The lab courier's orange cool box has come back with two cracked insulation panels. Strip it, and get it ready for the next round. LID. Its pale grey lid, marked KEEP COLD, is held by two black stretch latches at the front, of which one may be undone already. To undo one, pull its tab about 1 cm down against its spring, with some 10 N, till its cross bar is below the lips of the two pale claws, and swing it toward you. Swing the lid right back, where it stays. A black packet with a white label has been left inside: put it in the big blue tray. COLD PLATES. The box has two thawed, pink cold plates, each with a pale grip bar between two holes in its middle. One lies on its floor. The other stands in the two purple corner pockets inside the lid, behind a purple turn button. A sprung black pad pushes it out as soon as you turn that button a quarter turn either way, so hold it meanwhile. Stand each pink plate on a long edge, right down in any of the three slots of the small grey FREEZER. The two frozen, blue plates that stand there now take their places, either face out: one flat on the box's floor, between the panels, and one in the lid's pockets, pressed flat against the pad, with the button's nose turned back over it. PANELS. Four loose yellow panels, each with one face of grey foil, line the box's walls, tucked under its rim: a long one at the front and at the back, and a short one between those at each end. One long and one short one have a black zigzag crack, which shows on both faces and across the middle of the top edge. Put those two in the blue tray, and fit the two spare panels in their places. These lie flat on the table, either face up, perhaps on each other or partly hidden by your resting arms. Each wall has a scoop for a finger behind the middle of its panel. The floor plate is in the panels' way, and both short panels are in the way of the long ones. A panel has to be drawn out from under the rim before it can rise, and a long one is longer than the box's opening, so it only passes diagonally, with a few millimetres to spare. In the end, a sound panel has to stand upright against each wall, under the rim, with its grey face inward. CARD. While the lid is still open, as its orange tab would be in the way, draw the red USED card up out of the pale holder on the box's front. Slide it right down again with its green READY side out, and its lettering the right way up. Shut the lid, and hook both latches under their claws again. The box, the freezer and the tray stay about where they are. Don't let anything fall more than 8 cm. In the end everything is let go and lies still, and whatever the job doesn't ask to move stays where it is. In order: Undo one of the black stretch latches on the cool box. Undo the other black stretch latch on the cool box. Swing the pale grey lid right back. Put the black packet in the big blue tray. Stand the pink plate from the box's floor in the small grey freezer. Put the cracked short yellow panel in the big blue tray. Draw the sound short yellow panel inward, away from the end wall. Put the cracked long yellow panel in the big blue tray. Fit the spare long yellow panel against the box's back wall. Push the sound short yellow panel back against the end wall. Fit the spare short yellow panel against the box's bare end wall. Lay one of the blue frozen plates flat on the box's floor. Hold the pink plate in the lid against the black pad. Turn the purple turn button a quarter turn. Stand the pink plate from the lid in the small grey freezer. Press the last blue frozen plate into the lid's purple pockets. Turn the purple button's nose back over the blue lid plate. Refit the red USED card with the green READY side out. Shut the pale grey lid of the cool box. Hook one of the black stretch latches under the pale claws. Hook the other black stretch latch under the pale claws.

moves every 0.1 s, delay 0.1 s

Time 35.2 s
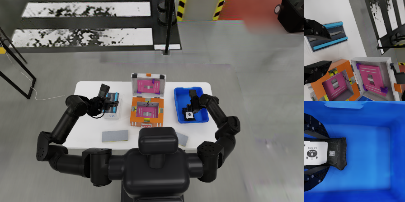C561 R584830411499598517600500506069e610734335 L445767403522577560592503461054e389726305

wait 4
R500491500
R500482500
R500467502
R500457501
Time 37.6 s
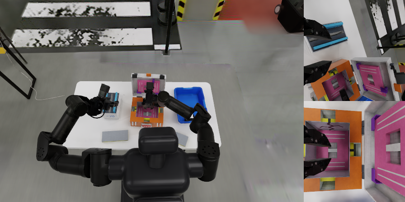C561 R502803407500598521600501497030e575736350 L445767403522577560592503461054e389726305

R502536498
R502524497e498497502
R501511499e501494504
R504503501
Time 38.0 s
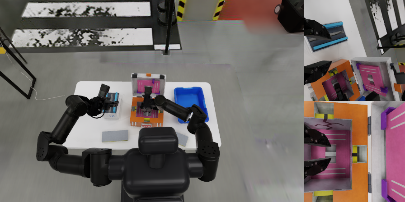C561 R500815407500598521600501497030e571737350 L445767403522577560592503461054e389726305

hold
hold
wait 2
R501510498
R501520497
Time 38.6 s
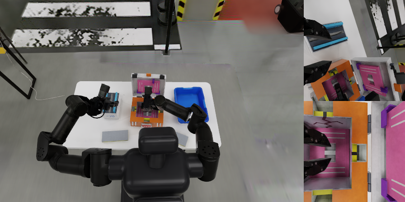C561 R501816407500598521600500497030e571737350 L445767403522577560592503461054e389726305

R501525496
R501525497
R501521500
R501518501
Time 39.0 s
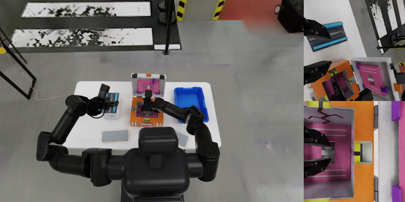C561 R501824406500598521600500497030e570738349 L445767403522577560592503461054e389726305

R500509501499501500471
R501503499499500500471e499497502
R500500499500500500481
R500500500500500499487
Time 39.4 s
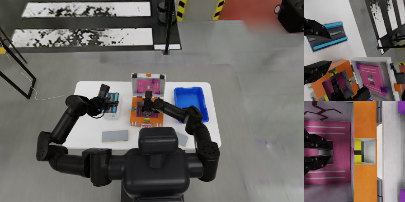C561 R501828407501598520600500496014e568738349 L445767403522577560592503461054e389726305

R499500500500500500487
R500500500500500500487
hold
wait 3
R499493501 L503496498498500499483
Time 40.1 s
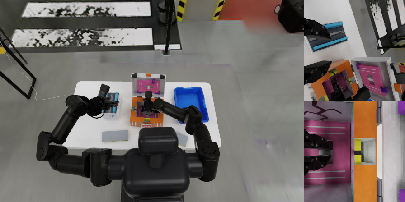C561 R501828407501598520600500496014e568738349 L445767403522577560592503461054e389726305

R499485502 L505491496496500499483
R497476503 L510481494492500498487
R497472503 L515474492488500496495e501472527
R497472503 L515471494489500496500e501468526
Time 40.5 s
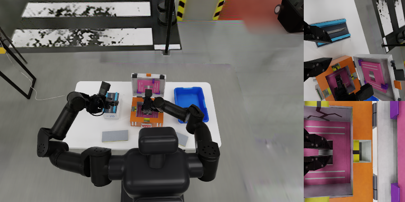C561 R501822407502598520600499496014e569737350 L448763399525582551592496461037e390722310

R498474503 L510473495490499498500
R498479502 L508481496492499498500
R498483502e505486507 L506488498495500499500
R499485501e506485508 L503495499
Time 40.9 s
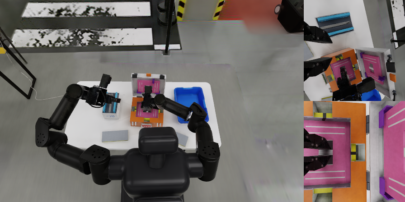C561 R501813407501598520600500496014e572734351 L452754397528587540592488464036e391713318

R500485503 L501498500
R499479501 Le497493498
R499472502 Le497492497
R494465503504497503490
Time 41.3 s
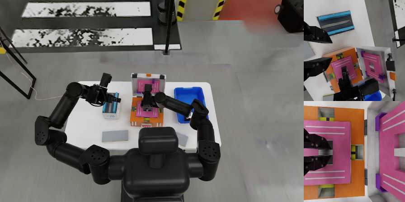C561 R501806407502598520600499496014e574729354 L453753397528588539592487463036e391711319

R491463501508494505490e518480506
R482472499515488510490e527487501
R475481498521483513490
R472489490521482514490
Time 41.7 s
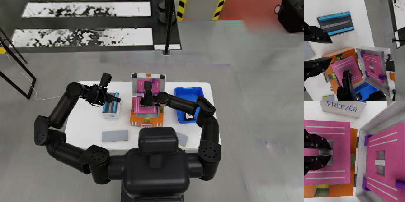C561 R496793409488592536599510509014e583725354 L453753397528588539592487463036e390710319

R470489489521481515490
R471489490522481515490 Le497493497
R473489491522482515490 Le497493497
R472490489521482514490
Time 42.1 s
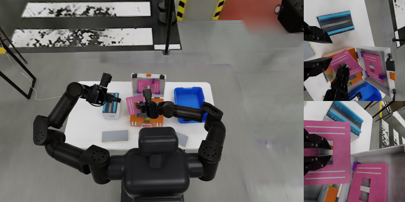C561 R482786407452565559586523545014e594730348 L453753397528588539592487463036e390709319

R473490490521482514490
R473490491521482515490e506521483
R476493492521483514490e500523483
R476493494521483514490
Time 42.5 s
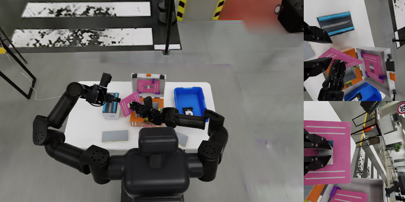C561 R471780404427536559568520571014e597736342 L453753397528588539592487463036e390708319

R475492495521483514490
R479495497519485513490
R482497498518487512490 Le498493497
R488499500512492507490 Le497493497
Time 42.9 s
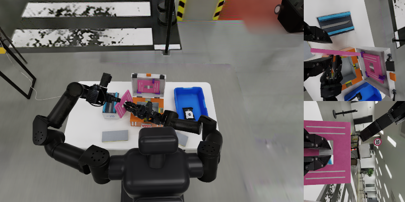C561 R460775401410501543543507590014e590745339 L453753397528588539592487463036e390708318

R493500503507496504490
R497497503504498502490
hold
hold
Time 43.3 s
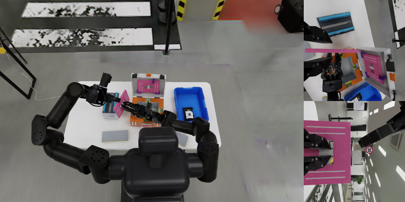C561 R457775401408493538538500593014e582749338 L453753397528588539592487463036e389707318

hold
hold
hold
hold
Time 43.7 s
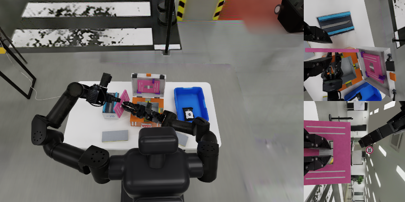C561 R457775401408493538538500593014e582748338 L453753397528588539592487463036e389707318

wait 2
L502508503
L504515506
L507520507500501499500
L508521509
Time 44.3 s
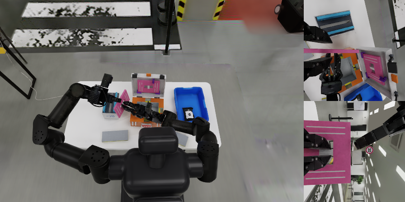C561 R457775401408493538538500593014e582748338 L454758399528588539592487463036e390709319

L507518507
L506515505
L503508503500500500464
L501502501500500500464
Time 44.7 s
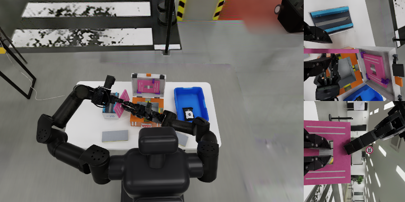C561 R457775401408493538538500593014e582748338 L456763401528588539592487463031e391712320

L501499501500500500476
L500500501500500500489
L500500501500500500489
L499500501500500500489
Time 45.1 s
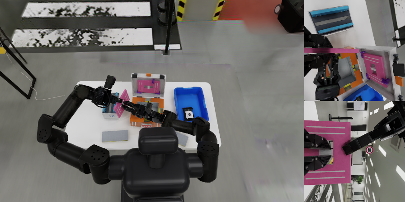C561 R457775401408493538538500593014e582748338 L456764401529588539592487462012e392712321

hold
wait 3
R500500499500499500518
R500500499500499500518
R500501500500500500515
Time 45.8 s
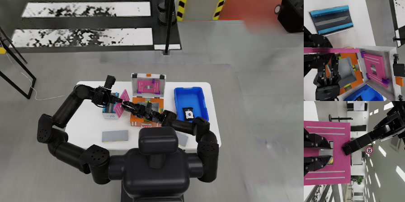C561 R457774401407492537537500593021e582748338 L456764401528588539592487462012e392712321

R501502501500500500506 L502499499
R501502501 L502499499
R501502501
hold
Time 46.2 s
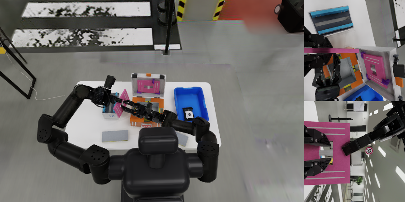C561 R457775401407492537537500593031e583748338 L456764401528588539592487462012e392712321

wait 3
R512501495
R524502490
R543505486499501499500 L493500504500497501490
R553503483498501498500 L487500508500494502490
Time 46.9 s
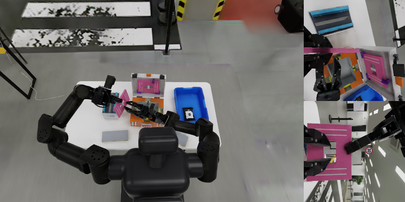C561 R465775399407492537537500593031e590747336 L456764402528588539592487463012e392712321

R562502488497502496500 L471501518499488505490
R563499492496502496500e553482475 L460501524498484506490
R565499495496502495500e550479471 L456501528498482507490
R565498497496503495500 L456502527498482507490
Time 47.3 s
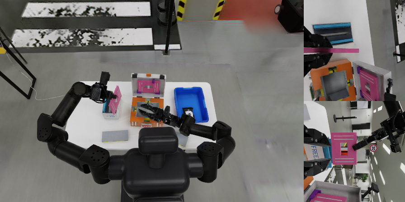C561 R491777395408500540540502592031e611740328 L443764409514590542598494481012e392711322

R565498497496503494500 L469513520498488505490
R565499496496503494500 L480524513499492503490
R565499497496503494500 L492528504499496501490
R565500497496503494500 L497526499
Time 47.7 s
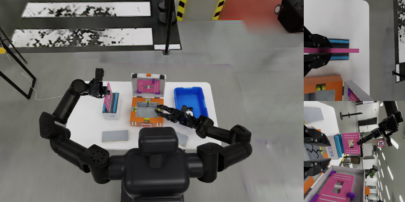C561 R523777394411512544545505589031e629726316 L431771417501591542600500498012e394712325

R557500497496503495500e521476473 L500515499
R550500497497502496500e515480476 L500505499
R534499498498502497500
R523500501499502498500
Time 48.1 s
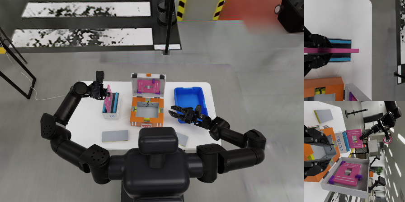C561 R542777393413518546548506588031e636718308 L430774417501591541600500498012e394713324

R508500499
R503501500
hold
hold
